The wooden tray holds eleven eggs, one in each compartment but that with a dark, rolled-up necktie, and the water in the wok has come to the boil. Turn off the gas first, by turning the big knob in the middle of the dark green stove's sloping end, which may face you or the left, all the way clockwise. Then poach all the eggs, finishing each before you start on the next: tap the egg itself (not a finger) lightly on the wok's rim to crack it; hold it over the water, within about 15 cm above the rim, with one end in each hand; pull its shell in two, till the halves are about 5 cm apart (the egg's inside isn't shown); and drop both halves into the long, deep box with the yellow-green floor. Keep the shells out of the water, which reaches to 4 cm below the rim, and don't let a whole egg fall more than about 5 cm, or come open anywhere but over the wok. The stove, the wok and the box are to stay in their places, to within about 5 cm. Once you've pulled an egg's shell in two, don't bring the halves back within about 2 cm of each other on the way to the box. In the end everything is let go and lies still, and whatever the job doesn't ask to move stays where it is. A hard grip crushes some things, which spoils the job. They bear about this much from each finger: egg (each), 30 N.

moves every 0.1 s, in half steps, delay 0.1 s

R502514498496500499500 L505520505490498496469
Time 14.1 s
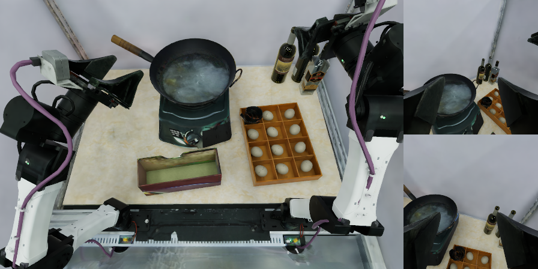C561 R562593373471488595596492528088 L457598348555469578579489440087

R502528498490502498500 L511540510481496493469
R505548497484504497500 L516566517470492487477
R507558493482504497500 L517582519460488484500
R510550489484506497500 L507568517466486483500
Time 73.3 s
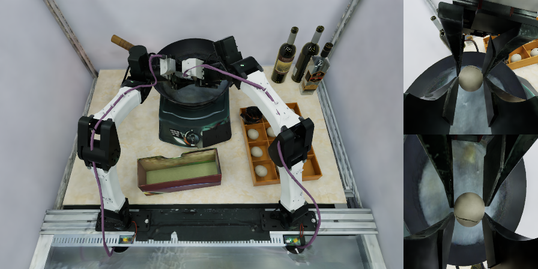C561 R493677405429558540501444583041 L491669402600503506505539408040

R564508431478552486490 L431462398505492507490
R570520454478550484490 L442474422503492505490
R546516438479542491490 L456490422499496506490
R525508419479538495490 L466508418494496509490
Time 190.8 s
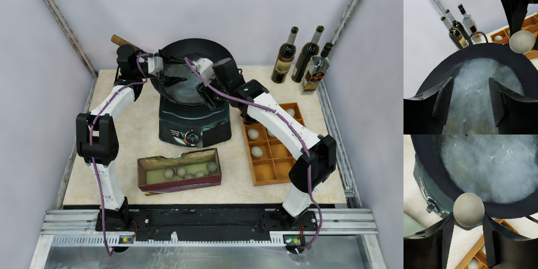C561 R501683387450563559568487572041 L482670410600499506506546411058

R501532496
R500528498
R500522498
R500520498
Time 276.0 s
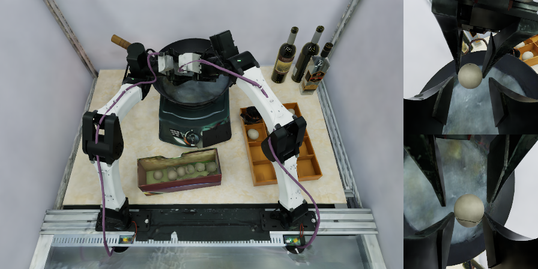C561 R493675413434559547502439579042 L490669410600498505505547412057

L507500505
L507500505
L506500503
L504500501
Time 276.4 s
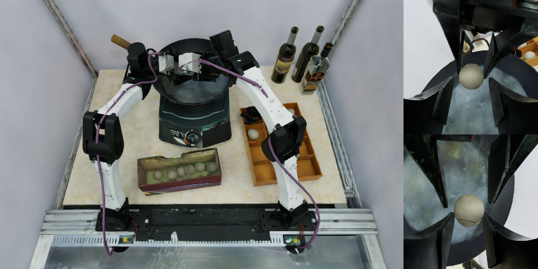C561 R493675413434559547502439579042 L491669411600498506506547412057

hold
hold
hold
L500500498500502498492
L500500498500502498492
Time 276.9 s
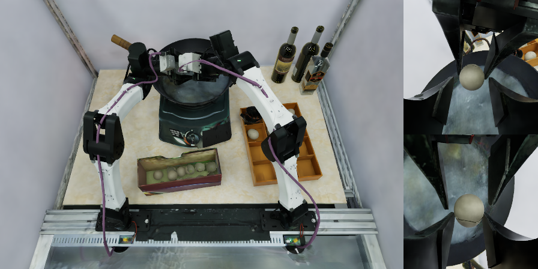C561 R493675413434559547502439579042 L491669411600498507507547412057

L500500498500502498484
L500502498500502500484
L500502498498502500484
R500504498 L498502500500500500489
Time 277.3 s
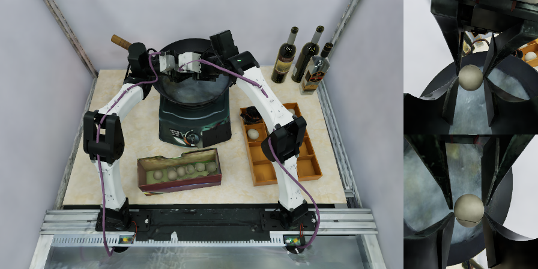C561 R493675414434558548502438579042 L491669411600498506507548412041

R500504498 L498502500500500500492
R500504498 L498502500500500500492
R504506499 L496500497
R508504499 L492496497
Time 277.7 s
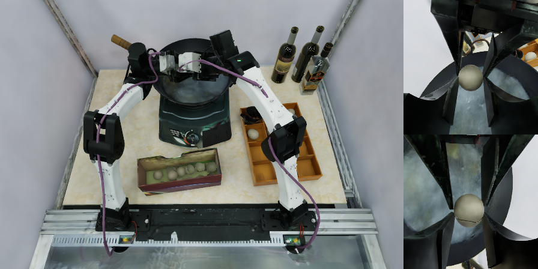C561 R493675414434558548502438579042 L491669411600498506507548412040

R516506503 L487490494
R524506504 L481484493
R529506507 L475480492
R537506510 L474474488
R543506513 L468470487
R548506514 L464466486
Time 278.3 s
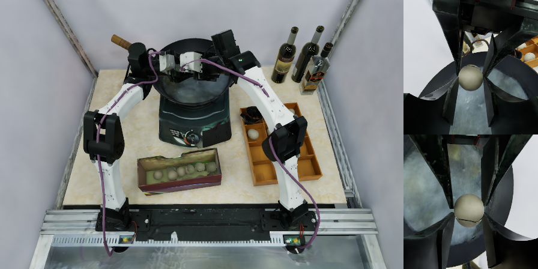C561 R493675414432557545502439579042 L491669411600498506506546412040

R550506516501504494500 L462462484
R548504516501506492500 L458458483
R548504518503508492500 L454454485506500501490
R546504517503510492500 L452452482506500501490
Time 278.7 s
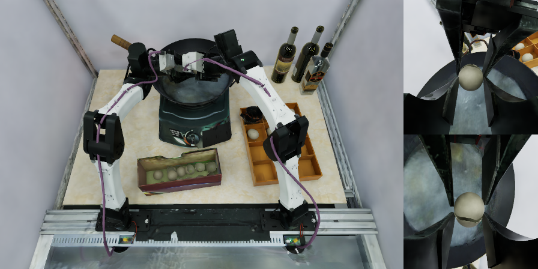C561 R495675414430557543501440580042 L491669411600498506506545411040

R531500509503506494500 L462454482506498501490
R512496502505502495500 L479454478508500499490
R506492499 L485454477508502499490
R504492499 L487456478508502499490
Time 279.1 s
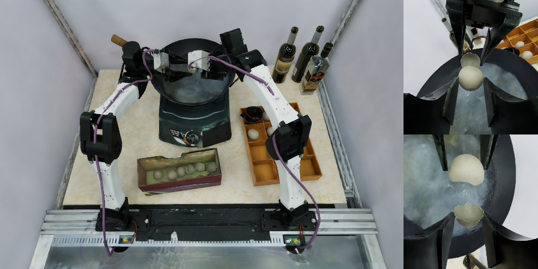C561 R500677416434559546503440580042 L487668411600498507507544410040

R502494498 L487458480508500499490
L487458482508500499490
R498504500 L487462482508500499490
R498506500 L488474488
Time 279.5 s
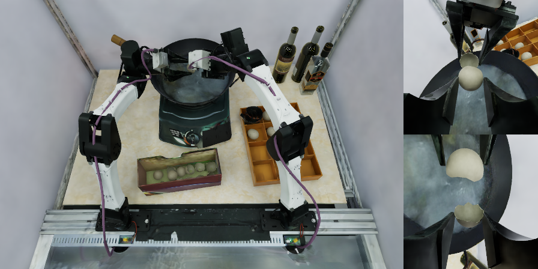C561 R501675416434558548503438579042 L486665410600498506506546412040

R498506500 L492496497
R498506500 L497514504
R498504500 L501522506494500501490
R498504500 L503518507
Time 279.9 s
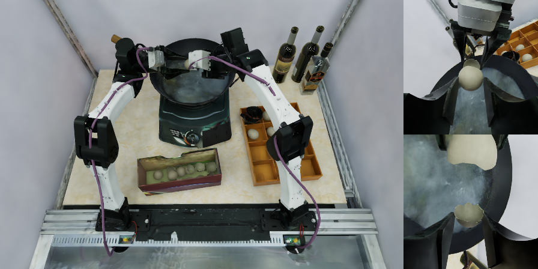C561 R501675416434558548502438579042 L485661408600497506506549413040

R498504500 L503514507
R498504500 L503512507
R498504500 L501512506
R498504500 L503512507
R498504500 L503512507
R498504500 L501510506
R498504500 L501508504
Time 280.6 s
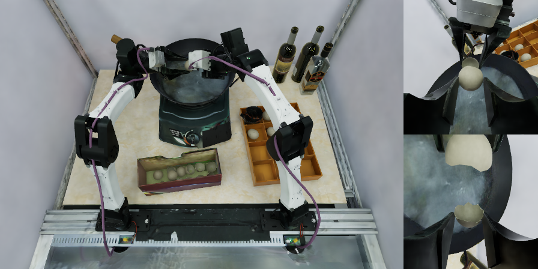C561 R501675416434558548502438579042 L485662408600498506506547412040

hold
R498504500 L500494500
L500494500
L500494500
L500494500
L500494500
R498504477494506501500 L494494477500498502490
R497504453488512500500 L489496454497496504490
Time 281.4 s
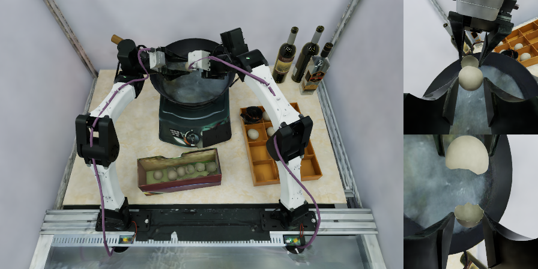C561 R500676416434559548502438579042 L485664409600498506506547412040

R497500427484520501500 L482498424495496507490
R497474415487526504500 L475484403497494508490
R502456413491532507500 L472468396501494508490
R505452418491536507500 L470470396503492509490
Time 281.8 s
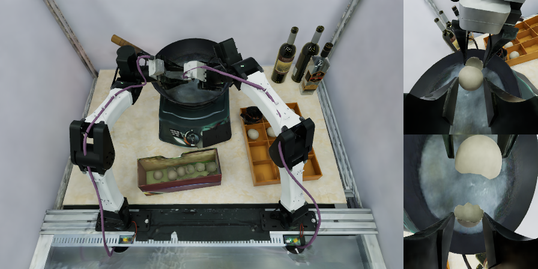C561 R498681404439566543504448585042 L483667399600502506505542409040

R506466422489538506500 L469486400498492510490
R508482424485538504500 L468504406492490511490
R513498419481540503500 L468516408490490513490
R513502417480540501500 L468520406490490513490
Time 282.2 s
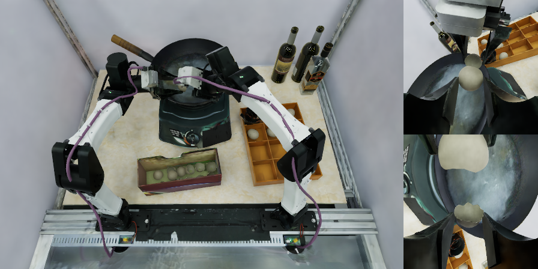C561 R497677391444568547515452586042 L479663385599505509505543410040

R515504415480540501500 L469522404490492511490
R515504417480540501500 L469528404490492511490
R517512418480540501500 L470534406490492511490
R519516420480540501500 L472540410490492511490
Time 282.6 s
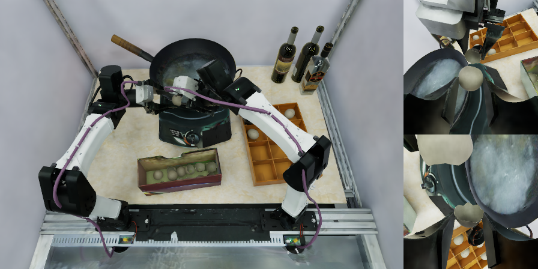C561 R495679377450572547526460588042 L476665371599510511506540408040

R518524422482538501500 L471548412490494511490
R518528424482538499500 L471554412490494511490
R518530426484538499500 L473558417488494510490
R515532431484538499500 L475566417488494510490
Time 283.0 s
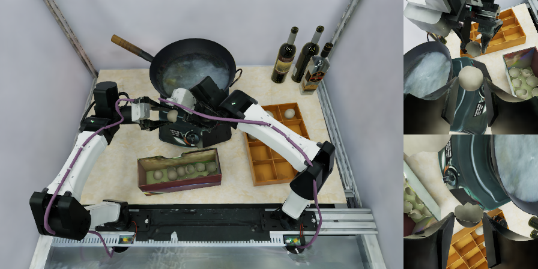C561 R495683363456578546536468588042 L472670358598515514507537407040

R516538436486536500500 L476570421491494509490
R516538440486536500500 L477574426491494509490
R515540442488534500500 L479576428491494509490
R513540443489534502500 L480574432493496509490
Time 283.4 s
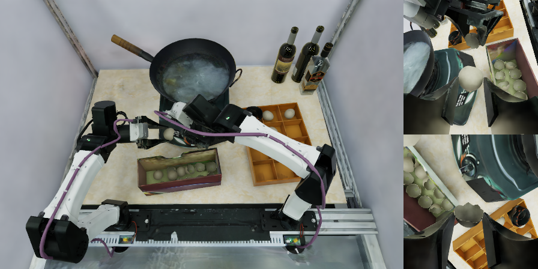C561 R495690351463582543545475586042 L469679346597520515508533406040

R512538449489532502500 L482572436493496507490
R511524467495528503500 L485556453493498507490
R505514479497526504500 L486550459493498505490
R505510483499524504500 L489542466495498505490
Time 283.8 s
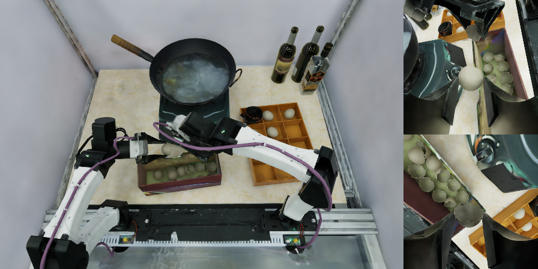C561 R496697342468586541553480583042 L466687338596523517509532406040

R504510485499522504500 L490546464493498503490
R504510486499518504500 L491540466495498503490
R506506491501518504500 L492534472
R505502495503516505500 L494532477493498503490
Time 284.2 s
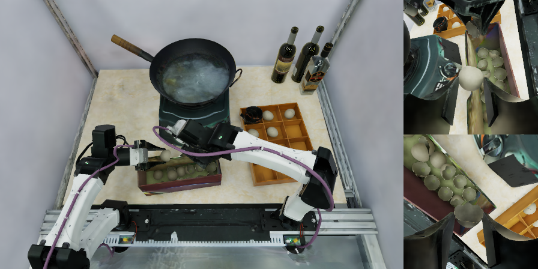C561 R496701338471587539557483580042 L465692334595525517509531406040

R503500496503514505500 L493530479493498503490
R502498498503514505500 L493528479493500503490
R500500500504514503500 L493528479494500501490
R502500500504512503500 L495528479494500501490
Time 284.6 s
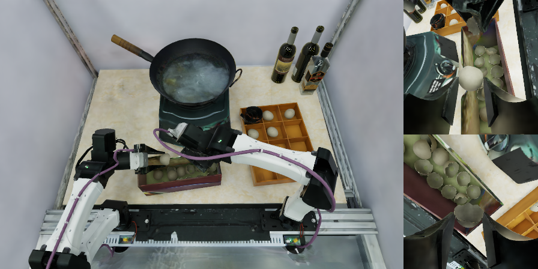C561 R496702335472588539560485579042 L464694332595526518509531405040

R501498504506510503500 L497524481
R505498509506510501500 L498518486
R504494511506510501500 L500514490
R502490512508508503500 L500514490
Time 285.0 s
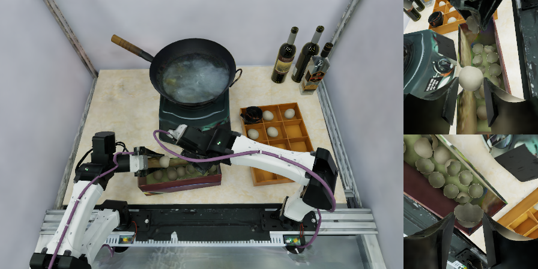C561 R496703334472588539561485578042 L464696330595527518509531405040

R502490512508508503500 L500512490
R502492511506506503500 L500512490
R501494506504504501500 L499512492
R501498504 L499506494
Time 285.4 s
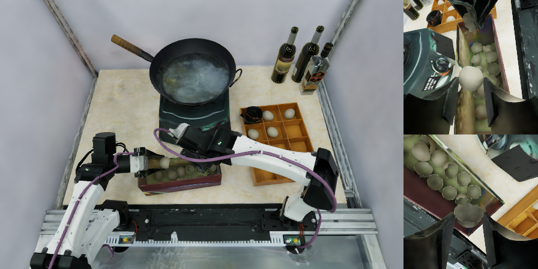C561 R496702335472587541563484576042 L464697330595527518509529405040

hold
hold
hold
hold
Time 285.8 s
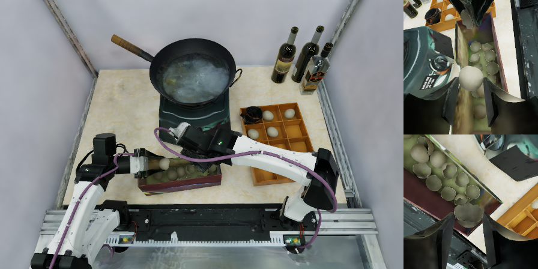C561 R496702335473586542564483575042 L463698329594528518510529405040

hold
hold
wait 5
R500500500500500500514 L502498500500500500519
R500500500500500500512 L502498500500500500519
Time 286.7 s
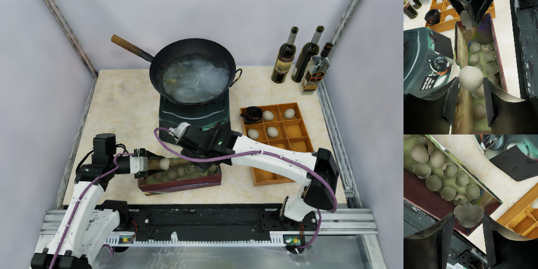C561 R496702335473586542564483575042 L463698329595527517509528405041

R500500500500500500510 L502498502500500500516
L500500502
hold
hold
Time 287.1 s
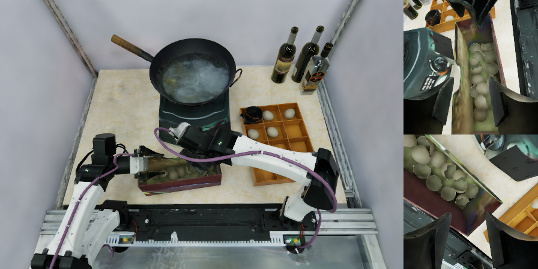C561 R496702335473586542564483575054 L463698329595527517509529405058

hold
R512488502 L494482501
R524476502 L486468500
R552476516496500499500 L485448516502500498500
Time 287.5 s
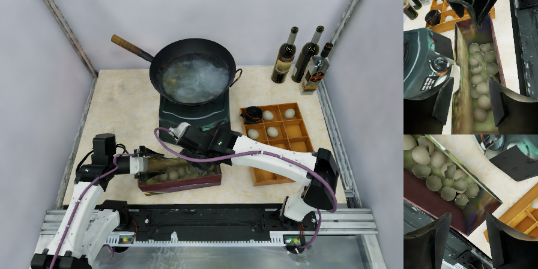C561 R496702335473586542564483575054 L463697329595527517509529405058

R575476526494500499500 L489434533505502497500
R588480534492500499500 L496438536503506494500
R594498533491498494500 L507446548503506494500
R593520525485494490500 L515450559505506493500
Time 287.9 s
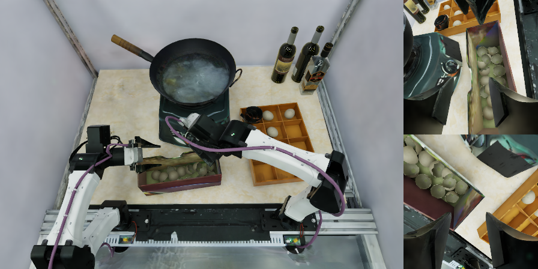C561 R505698341473586543567485572054 L462689334595526518510530405058

R591532525483492489500 L521450570507506491500
R570528515485490492500 L519456560507504493500
R567524515485490494500 L521450562509504491500
R566522517485490494500 L522448566511504492500
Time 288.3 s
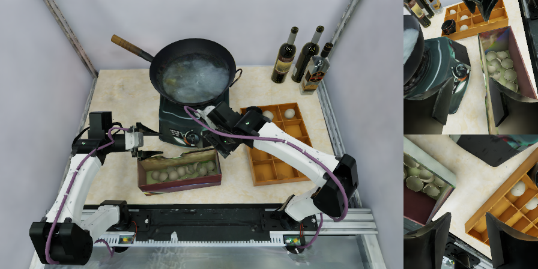C561 R517701348477589539568486572054 L463685344596523517509530405058

R577526524483490493500 L526444579511506492500
R568526517485492494500 L524454567509506493500
R567528515483490493500 L524456569509506491500
R565532514481490495500 L526456569509504491500
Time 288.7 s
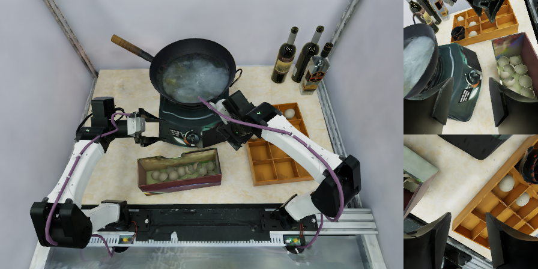C561 R528702354479591536569488571054 L466680354597519516509533406058

R573538522479490495500 L528452579512506490500
R562538516481492495500 L524458567509504491500
R556538515481490495500 L524460569511504492500
R554536517480488497500 L525460571511504492500
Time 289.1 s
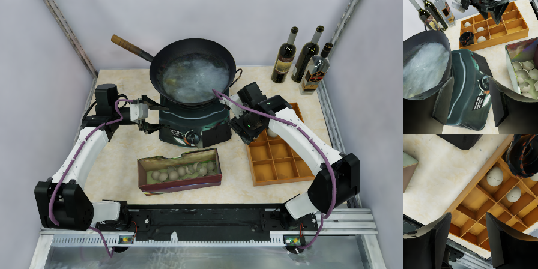C561 R539705360482593532570490571054 L469676364598515514508535407058

R565538524478490497500 L531458586511506492500
R557532521482492497500 L526466569509504493500
R553524525486492500500 L525470571509504493500
R550516528489490502500 L527470571511504492500
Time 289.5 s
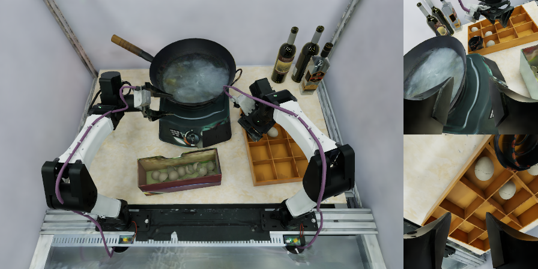C561 R549711364485596524570493571054 L471674375599511513508537407058

R559518538488490502500 L531466586514506490500
R552516530489494502500 L527476571511504494500
R551522526488492500500 L527478571509504493500
R549524524488490502500 L529476575511504492500
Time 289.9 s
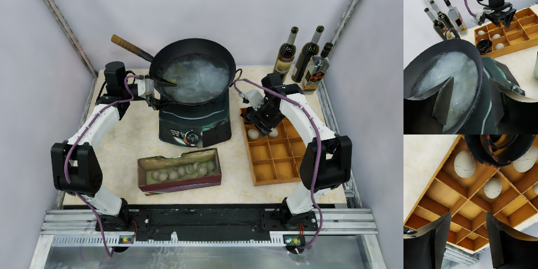C561 R558715370487597521570495571054 L474672386599507510507539408058

R554524531488492502500 L531474584514504490500
R547522526489494504500 L527484571509502493500
R532526513489494504500 L525486561507500493500
R512526502491492505500 L522478550509500493500
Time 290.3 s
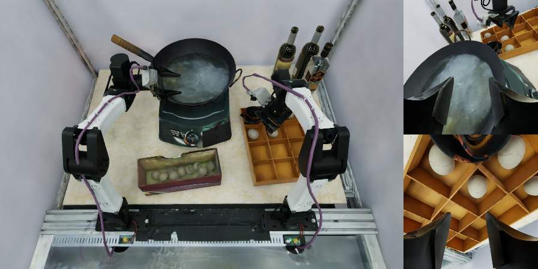C561 R567719376488598517570496571054 L477672397600503508506542409058

R506526501493492505500 L522476550509500493500
R504526503495494505500 L519482546507500495500
R506526503497496506500 L518486541505498497500
R506526503497496508500 L517486533505498497500
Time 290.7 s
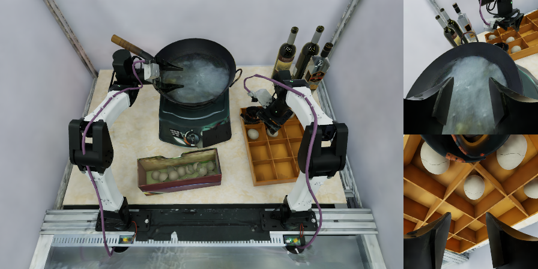C561 R568721376488598515568497573054 L479671403600501506505545411058

R504528499495496507500 L517486531505498497500
R503530494493496507500 L516490529
R502532490491498507500 L515492531
R500532490491498507500 L516492529503496496500
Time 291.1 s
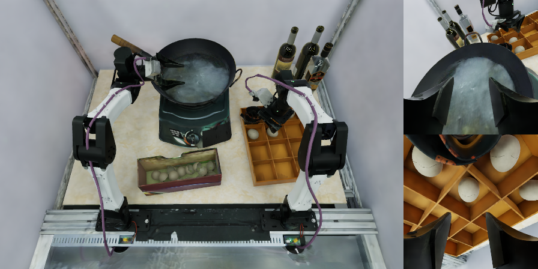C561 R570723378488598516568496573054 L480671406600500505504546411058

R500528488491498507500 L514492525503496496500
R498524488491498507500 L513492518
R498520486493498507500 L512490516
R496520485493498507500 L512488514500494498500
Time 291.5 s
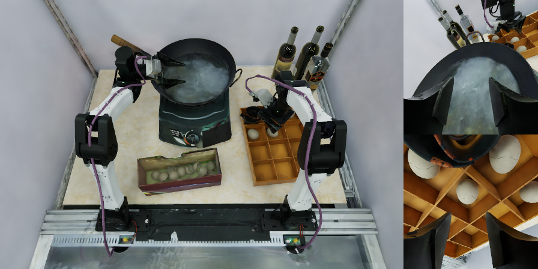C561 R570724379488598516568496573054 L480671408600499504504546412058

R496518485493498507500 L512490514500494498500
R496518485493498507500 L510492512
R498514488493498505500 L506498513500494500500
R498512489495498503500 L500502512498494500500
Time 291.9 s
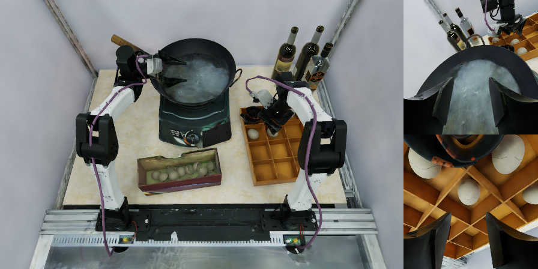C561 R570725378487598514568498573054 L482669408600498503504547412058

R497506493 L496502510498494500500
R499502496 L497504506
L497504504
L498504502
